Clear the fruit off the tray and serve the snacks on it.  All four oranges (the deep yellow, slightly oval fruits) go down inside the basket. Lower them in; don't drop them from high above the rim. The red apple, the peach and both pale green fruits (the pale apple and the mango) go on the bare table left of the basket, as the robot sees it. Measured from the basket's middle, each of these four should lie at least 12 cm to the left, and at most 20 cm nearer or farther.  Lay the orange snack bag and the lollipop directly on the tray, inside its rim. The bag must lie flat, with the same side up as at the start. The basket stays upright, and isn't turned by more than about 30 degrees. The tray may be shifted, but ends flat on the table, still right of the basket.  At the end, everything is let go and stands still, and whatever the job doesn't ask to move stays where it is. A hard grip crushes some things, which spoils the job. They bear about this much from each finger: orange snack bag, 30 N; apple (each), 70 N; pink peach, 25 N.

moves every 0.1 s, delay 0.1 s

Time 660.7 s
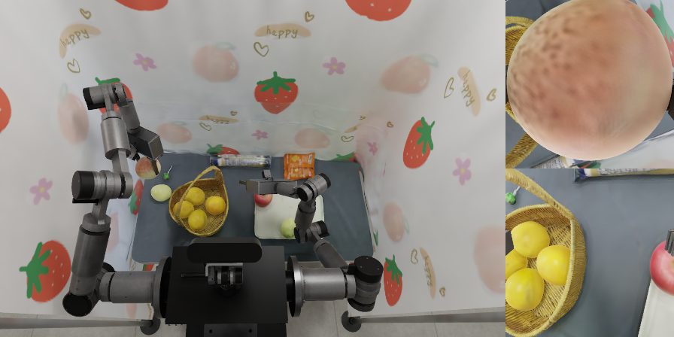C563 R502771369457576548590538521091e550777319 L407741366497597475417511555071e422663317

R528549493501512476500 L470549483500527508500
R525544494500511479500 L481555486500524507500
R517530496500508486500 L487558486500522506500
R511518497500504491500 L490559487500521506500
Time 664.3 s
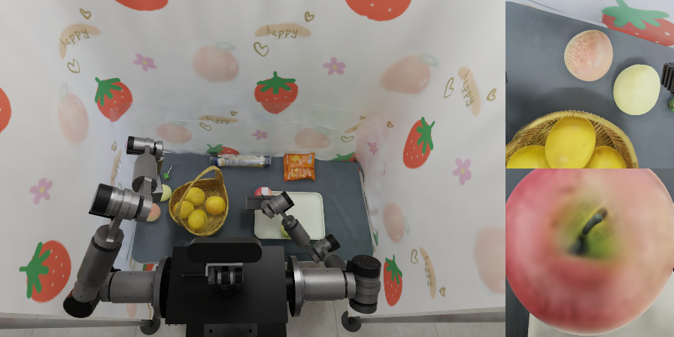C563 R515817374500585553600500501078e564791306 L401771355464593490473500596092e434660304

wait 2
R500487498 L502489503500494497500
R500475496 L505478505500489495500
R498463496 L511464508500482491500
R497455494500499501490 L516454511500477487500
R490451497502497505490 L522453512500474486500
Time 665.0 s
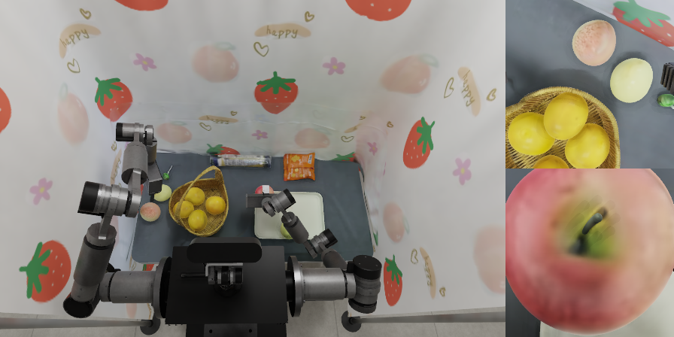C563 R516805372500585552600499501078e560788311 L405759358477596483453504588092e428658307

R483451499504496508490 L527453512500472485500
R471451502506493513490 L532457513500472485500
R462452506507491517490 L537460513500471485500
R459454507507490518490 L543465513500472485500
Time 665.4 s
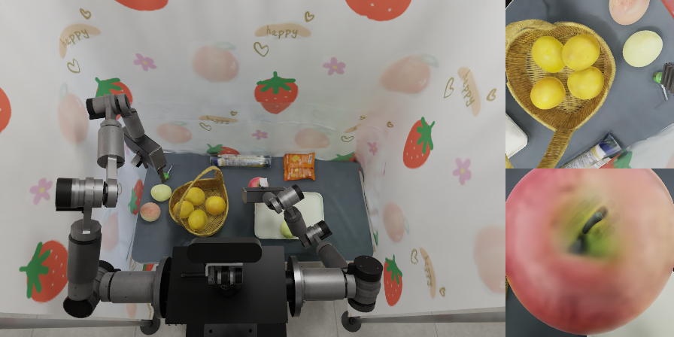C563 R506784372482580557598515510077e553781317 L418739364507598481422518560092e417655310

R457454507508489519490 L547469512500473485500
R457454507508489519490 L550475511500474485500
R458454507508489519490 L552479512501475486500
R458454507508489519490 L547483511501478488500
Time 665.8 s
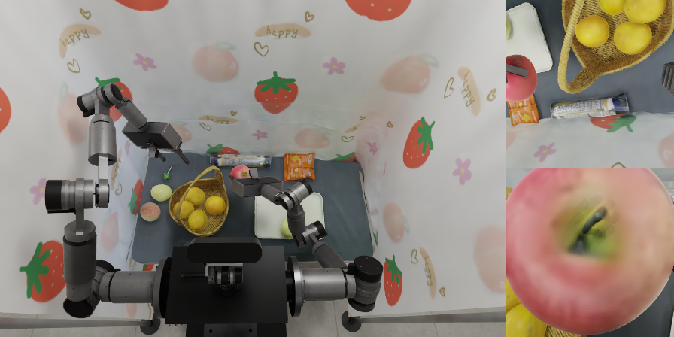C563 R487764375452564560587539529077e547779317 L439727370536593490410537523092e415653308

R458455507508489519490 L543486509500481490500
R462458506507490517490 L530490506500487493500
R465462505506491516490 L519494503501493495500
R475473504504494512490 L509497501500496498500
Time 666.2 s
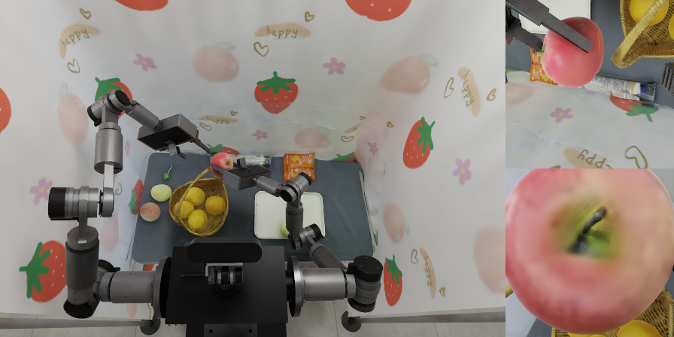C563 R468743379426537556565558549077e543778315 L455721374550587502413550500092e419651303

R485484502503497507490 L502499500e505502499
R493492501502498503490
R498498500
hold
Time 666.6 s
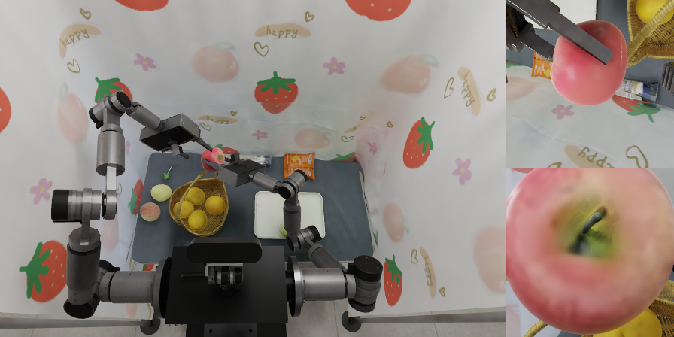C563 R464739379422531554560561552077e542778313 L456721373550587502413550499092e420651302

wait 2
L504508504
L507516508
L509521508
L511523507
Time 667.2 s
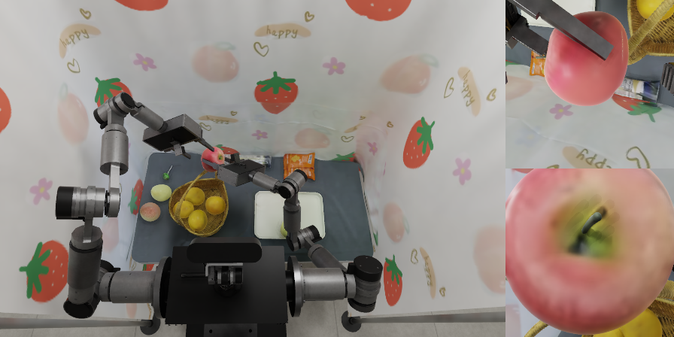C563 R464739379422531554560561552077e542778314 L458725376550587503413550499092e421653304

L511521505
L509518503
L509516501
L509516500
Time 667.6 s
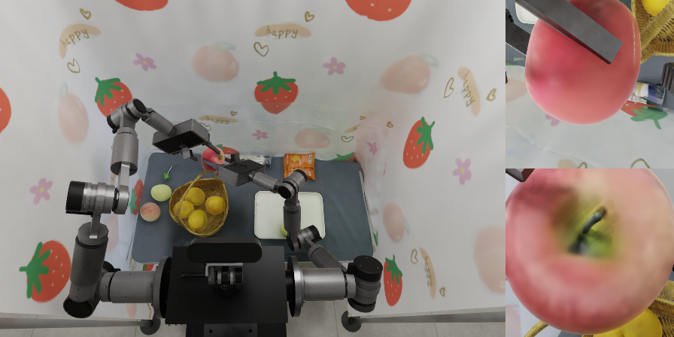C563 R464739379422531554560561552077e542778314 L463735378550587503413550499092e424656307

L508514500
L508513500
L504507500500500500460
L501502500500501500460
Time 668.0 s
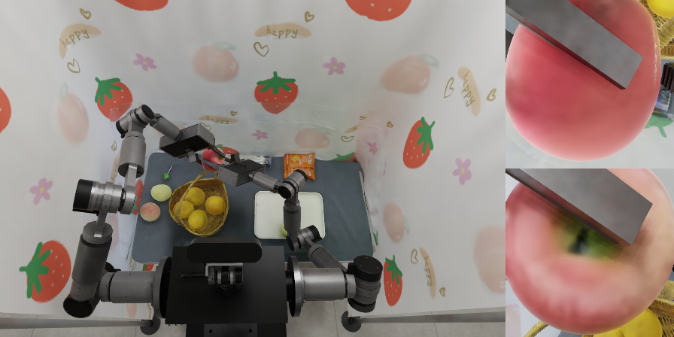C563 R464739379422531554560561552077e542778314 L466740378550587502413550499081e426657308

L500500500500500500460
L500500500500500500460
L500500500500500500460
L500500500500500500460
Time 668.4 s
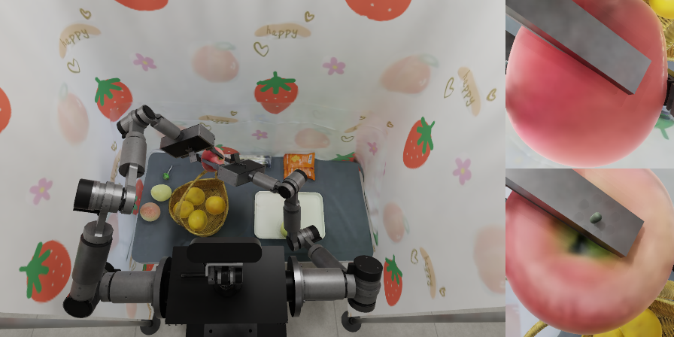C563 R464739379422531554560561552077e542778314 L466740378550586502414550499073e427657308

hold
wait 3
R501499500500500500515
R500500500500500500515
R500500500500500500510
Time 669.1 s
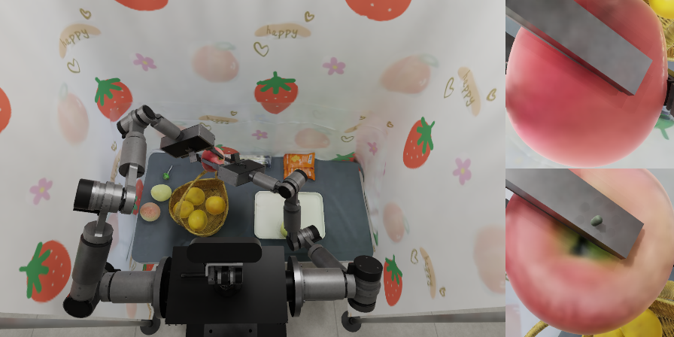C563 R464738379422531554560561552091e542778314 L466740377550587502413550499073e426658308

hold
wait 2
R510496493 L489498508
R521492485 L478497515
R535493477499501499500 L463490506501506501490
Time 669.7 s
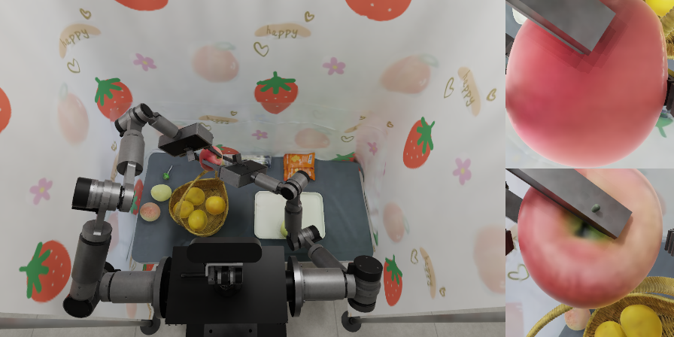C563 R468736376421531554560561553091e543778314 L461739381550587502413550499073e423657310

R546496470498502498500 L453483495501512503490
R548513471496503494500 L448489482501521506490
R547529475494504491500 L447498469502531508490
R544537477493505491500 L447501466502533509490
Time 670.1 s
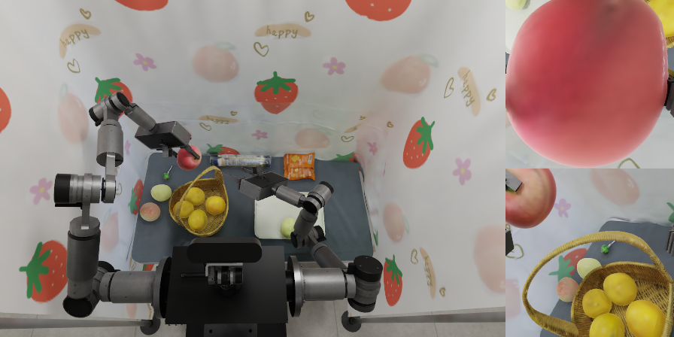C563 R489741364427540555567558546091e548779316 L439736373540591489414542530073e415655312

R542542478493506490500 L448502467502532509490
R543543478493506489500 L451511466502532509490
R543542478492506490500 L455518465502533509490
R542542479492506490500 L464530466502531509490
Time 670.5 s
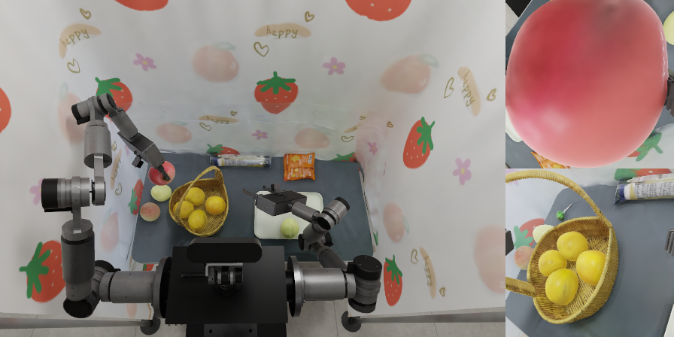C563 R505757355438555556578552535091e555783314 L420739360522595478433531567073e413653309

R542543479492505490500 L471541468502529509490
R543543478492505490500 L480549471502526507490
R543543478493506489500 L489554474502522506490
R543543478493506489500e539517477 L493555476501520506490e526509496
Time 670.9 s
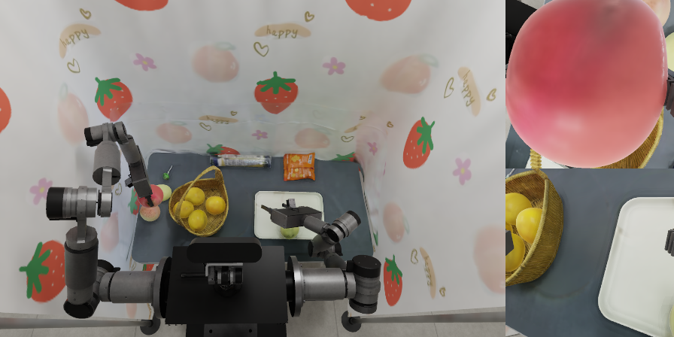C563 R526778345454571553589541521091e567791305 L409761345498597477468522592073e420652303

R543543477492505490500e544516471 L494556477501519506490e525512501
R541540479493505490500 L495557479501517505490
R537536481493505491500 L495557481501516504490
R526526486495503493500 L497553487501510503490
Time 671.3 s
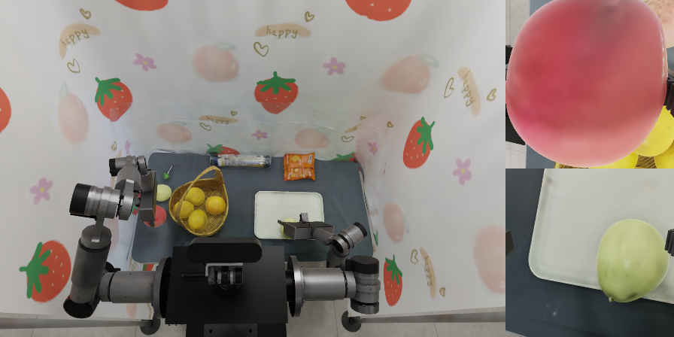C563 R543796335469583547595530510091e582796293 L406786336484597481493518598073e428657306

R517516491497502496500 L499549493500505502490
R508507496 L499547496
R502502499e509499501 L500546497
Re509498504 L500534498
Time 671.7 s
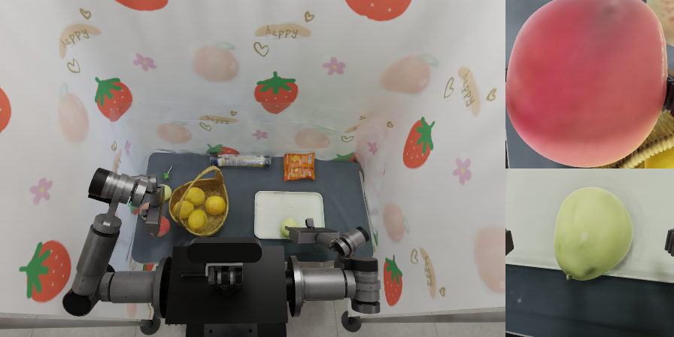C563 R547800333473585545596527508091e588798286 L406804334482597482497518598073e429665316

L500522498
L500517499
L500515500
L500508500
